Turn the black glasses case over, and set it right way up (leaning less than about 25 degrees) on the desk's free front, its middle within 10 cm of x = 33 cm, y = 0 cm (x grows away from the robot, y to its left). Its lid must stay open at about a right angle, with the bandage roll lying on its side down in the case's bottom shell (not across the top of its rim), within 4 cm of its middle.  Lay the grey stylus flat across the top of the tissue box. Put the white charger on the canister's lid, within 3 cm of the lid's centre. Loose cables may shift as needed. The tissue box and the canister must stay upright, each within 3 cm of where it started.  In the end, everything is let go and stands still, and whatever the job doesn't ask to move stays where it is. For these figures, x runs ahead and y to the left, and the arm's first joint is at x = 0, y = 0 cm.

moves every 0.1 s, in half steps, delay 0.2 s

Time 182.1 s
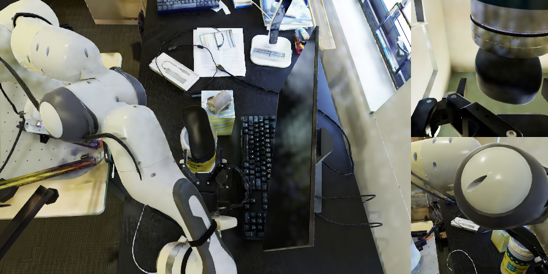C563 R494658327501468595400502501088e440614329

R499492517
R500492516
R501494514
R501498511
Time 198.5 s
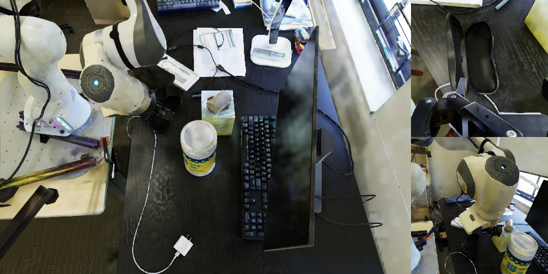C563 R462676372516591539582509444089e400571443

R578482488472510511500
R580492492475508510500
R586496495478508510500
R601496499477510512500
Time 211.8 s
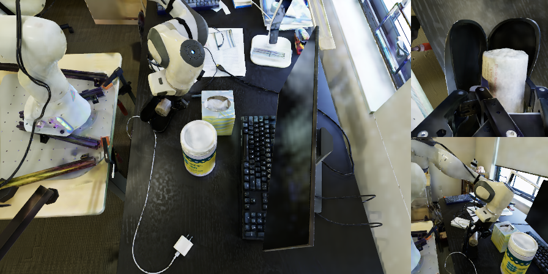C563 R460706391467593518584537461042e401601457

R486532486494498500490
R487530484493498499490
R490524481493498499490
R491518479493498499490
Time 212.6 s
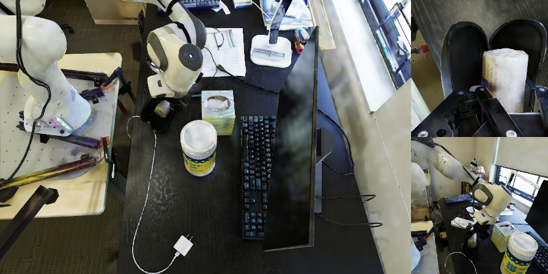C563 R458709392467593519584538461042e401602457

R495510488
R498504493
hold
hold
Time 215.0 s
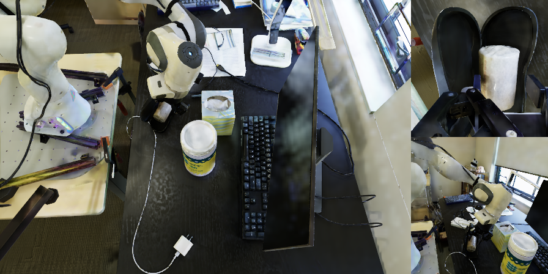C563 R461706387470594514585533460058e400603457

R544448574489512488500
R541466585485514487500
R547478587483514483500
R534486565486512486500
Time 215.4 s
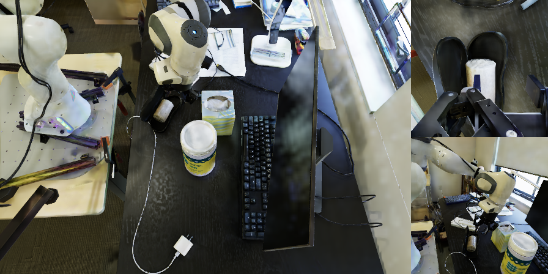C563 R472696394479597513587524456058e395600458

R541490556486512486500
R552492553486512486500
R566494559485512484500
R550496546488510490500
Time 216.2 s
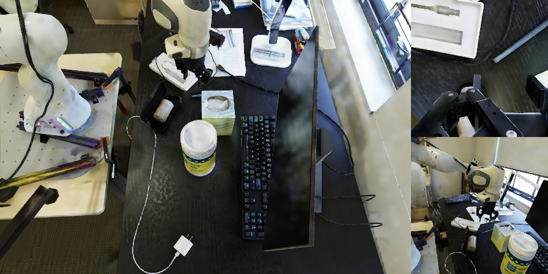C563 R487695410494600506585508449058e386603460

R551516536494506498500
R546516526493506499500
R542516525493506499500
R535516524493506499500e520516498
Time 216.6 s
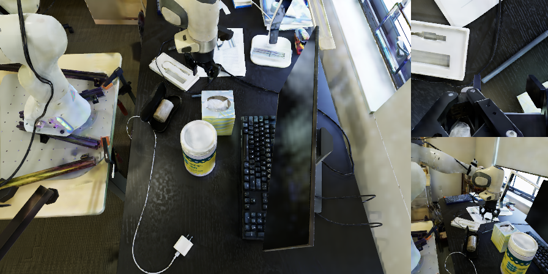C563 R496697416499600504585503447058e389604460

R529516522494504500500e514512499
R522514521496504502500
R514512520496504502500
R513510519496504502500
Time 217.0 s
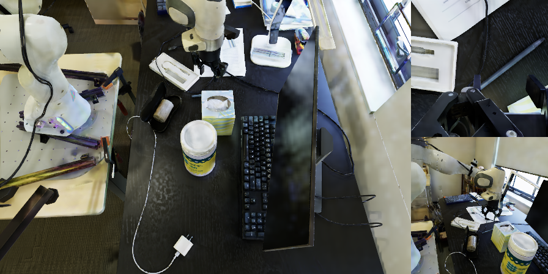C563 R501698418500600502584501446058e392605460

R510510519496504502500
R510510519496504505500e508504499
R507510516496504505500e507502498
R500510513496504505500
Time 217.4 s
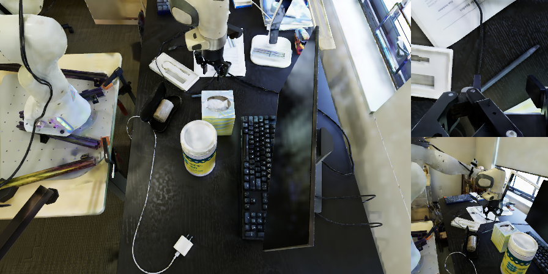C563 R504699419501600502584500446058e394605459

R494508510496504505500
R489506509496502505500
R488504511498502506500
R488504511498502506500
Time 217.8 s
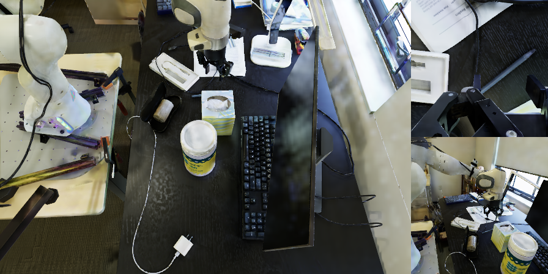C563 R506700419502600502584499445058e395606459

R488502511498502506500
R488502508
R490500505
R490498502
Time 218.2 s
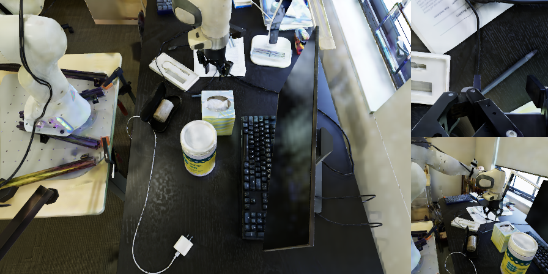C563 R506700420501600501583499445058e395606459

R492498503
R493498502
R496496502
R497496500
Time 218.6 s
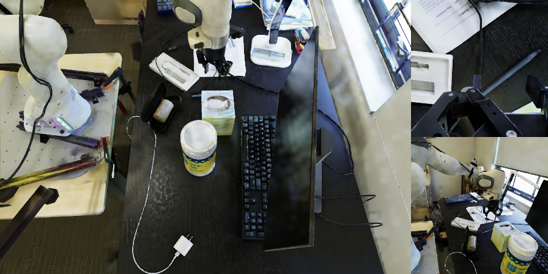C563 R505701421500600500583500445058e395606459

R498496499
R498496499
R500496497
R500496497
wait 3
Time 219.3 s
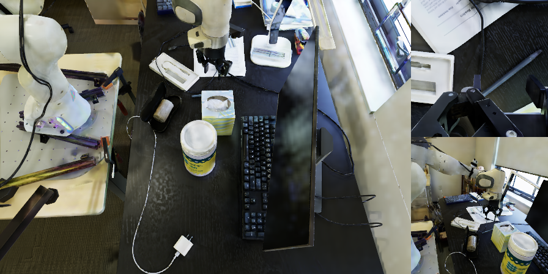C563 R505700421500600501583501445058e395606459

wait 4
R498506496498516499466
R499510492497532497466
R500516487495544496470
R501520483493550496481
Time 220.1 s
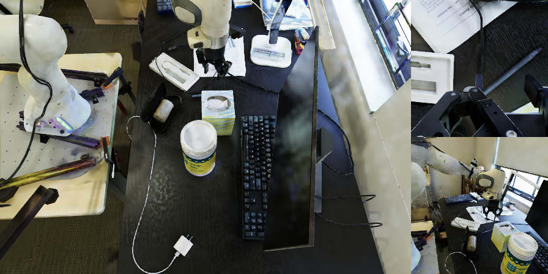C563 R504700420499600500581501441049e394606459

R504526480491552495491
R507530477491554495500e502516501
R509532474490554494500e503518503
R512534471488554492500
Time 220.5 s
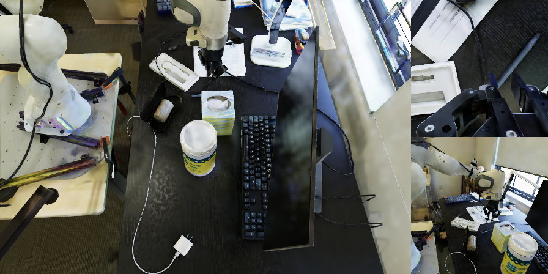C563 R503701419499600500562501421024e394606459

R513534469488554492500
R514536468488554492500
R516548466488554492500
R517556467488550492500e520526498
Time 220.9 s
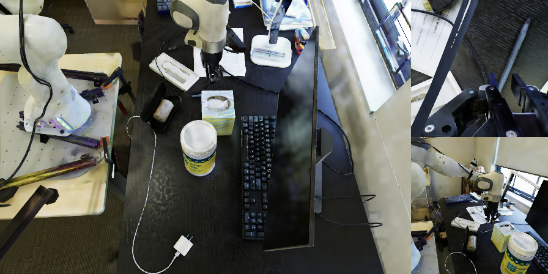C563 R502704417499600497541498409024e394607459

R519552472490538494500e524520497
R522550477492524494500
R526544485495512493500
R528540489497506495500
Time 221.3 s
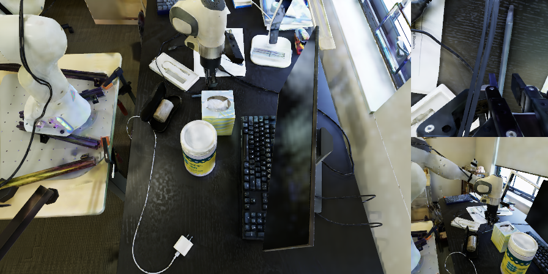C563 R501709414499600493519494402024e395608459

R529540493497504495500
R528538495498504493500e526510494
R529538493498504493500e526508494
R528540495498504493500
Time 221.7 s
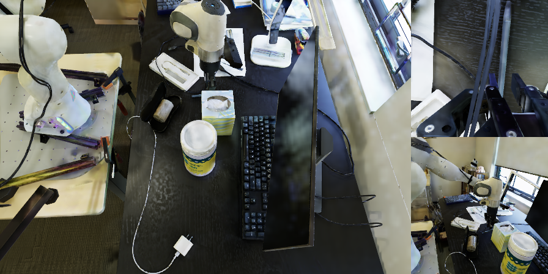C563 R501713413498600492516493402024e396609459

R527536496500502494500
R527528499502502494500
R527522499502502494500
R527518499502502494500
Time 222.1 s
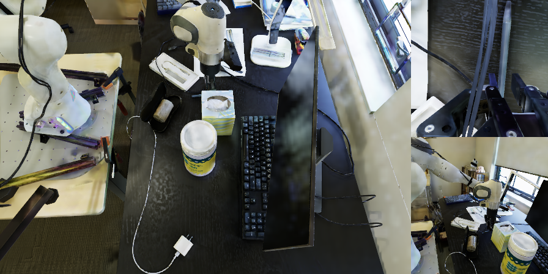C563 R501716413499600491516491402024e397610459

R527516499502502494500
R525516498502502494500
R525516498502502494500
R520514498
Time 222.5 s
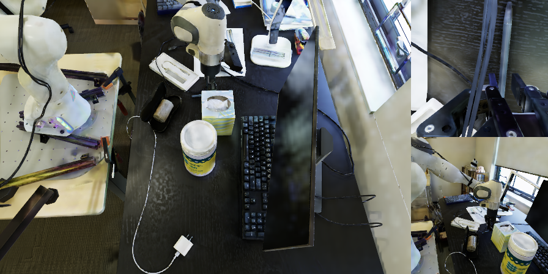C563 R501717413499600491516491402024e397610459

R514510499
R508506499
hold
hold
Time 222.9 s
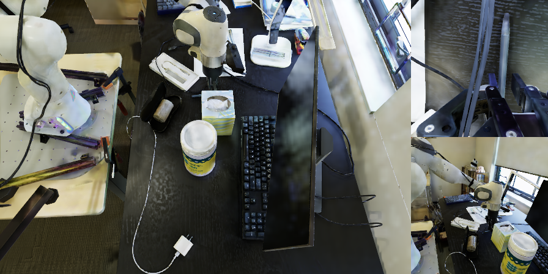C563 R504719412501600492515492401024e399610458

hold
hold
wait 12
R497500497498500499476
R497498497498500499476
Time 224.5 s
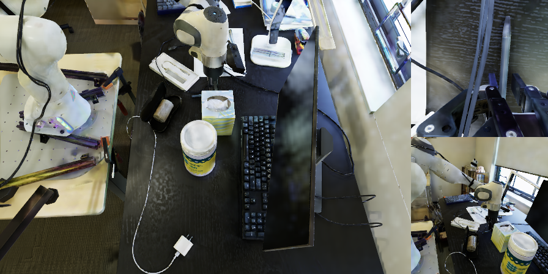C563 R505719413501600492515492401024e400611458

R498498499498500499480
R500498500500500500491
R500498500500500500492
R501498498500502500492
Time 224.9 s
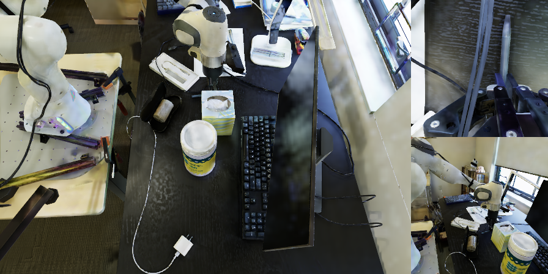C563 R504719413501600491515491402008e399611459

R501498498500500500492
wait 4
R503452497500496500492
R502406494502490501492
R499364492502484501492
R488346495503482505492
R479342497506480508492
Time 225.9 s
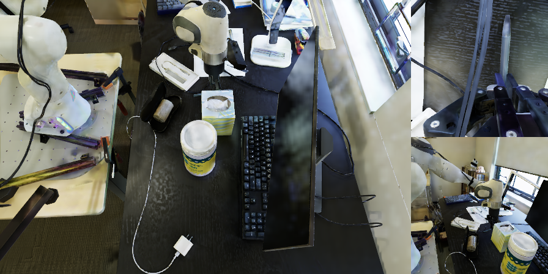C563 R507712411504599490517489402008e398609459

R476344498509478511492
R476374485509468511492
R480400475510458513492e504424480
R481438463510450513492
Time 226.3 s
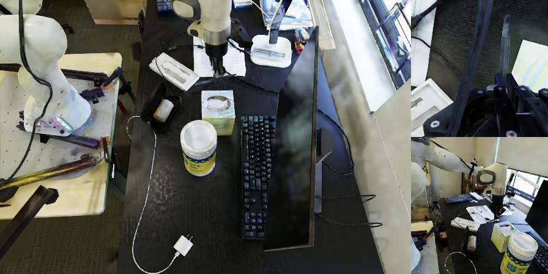C563 R508688409506599489528488405008e394601458

R484464457508448512492
R491482453507446511492
R493492452505446512492
R496494452507444511492
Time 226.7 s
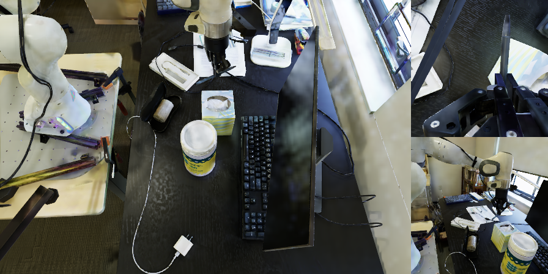C563 R507678402505600492550491414008e395594456

R501494453507444511492
R502496454508444509492
R502498454508444509492e544464469
R504500456508444509492e546464468
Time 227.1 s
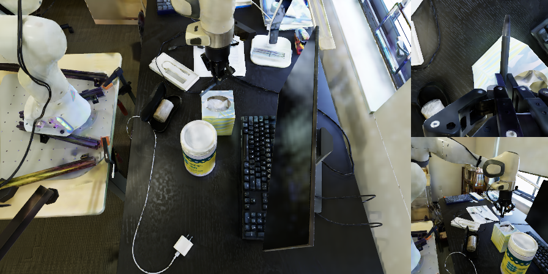C563 R507678394504600494572493431008e400592454

R504502456506444508492
R505512457506444508492
R506518463506446508492
R506516474506458508492
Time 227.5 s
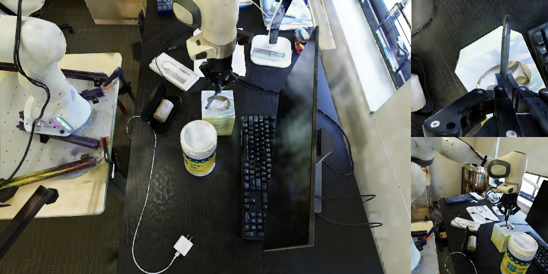C563 R508678385503600496588495453008e406590451

R508520488506472505492
R510522501505484504492
R512524508505490504492
R513524509503492503492
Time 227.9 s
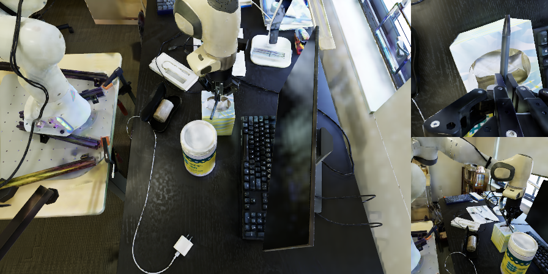C563 R507681379501600498595498470008e410589449

R515522507503494503492
R515520507504494501492
R516520506504496501492
R516518506506496500492
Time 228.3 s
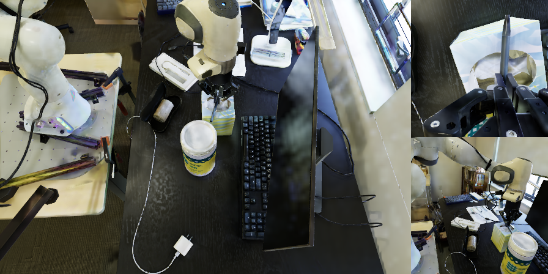C563 R507684379500600497596499473008e411589449

R516512506
R516508506
R515504507
R515502507
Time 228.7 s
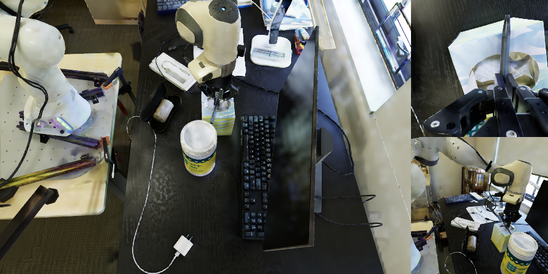C563 R507686379500600498597499474008e412589448

R515502507
R515502507
R513502509
R510500506
R505498504
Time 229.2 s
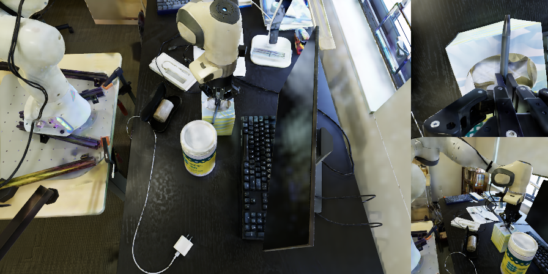C563 R508687379500600498597499475008e413589448

hold
R494500500
R493502499
R494502498
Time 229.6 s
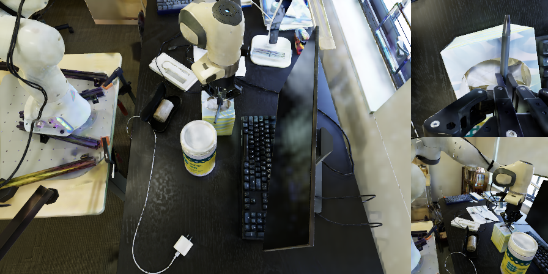C563 R510686380501600501597499475008e414588447

R493502496
R495500496
R497500497
hold
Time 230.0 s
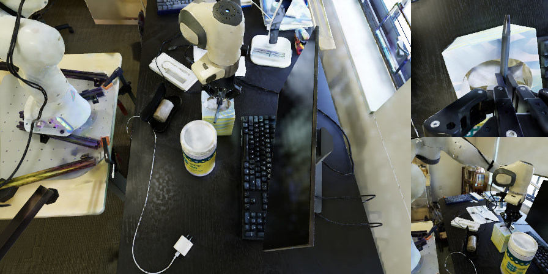C563 R509687380500600501597500475008e414587446

hold
R498498499497500500540
R498498499497500500540
R495456490497502500540
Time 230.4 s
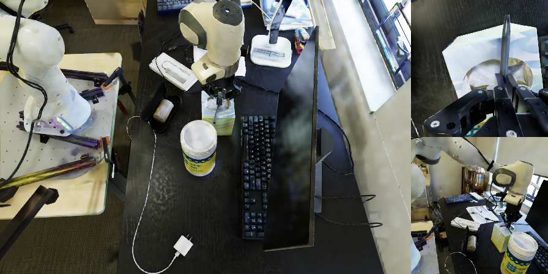C563 R509687380500600500597500476009e414587446

R493414481500504500540
R487404460500510500540
R479412448506516500532
R469432437507520501522
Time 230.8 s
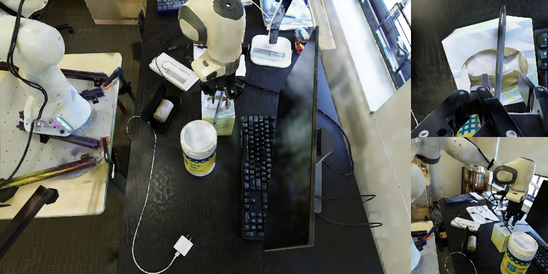C563 R509681377500600497597499476045e414586446

R471460454507518504512e510486488
R473466451507518504500e517494486
R476464445506518502500
R475458434505518504500
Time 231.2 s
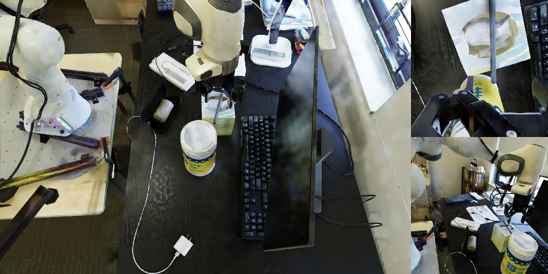C563 R507671367501600497595498469072e414582444

R479464451504516501500
R479466448506514502500
R477468444506514502500
R473466433506514502500
